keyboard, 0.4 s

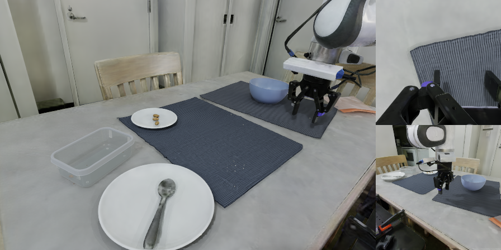R 378 285 629, 0 100 -1, -61 1 79, 60. Camera 324, 3 47 88, 100 -5 0

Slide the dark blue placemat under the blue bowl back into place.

> f11 x1
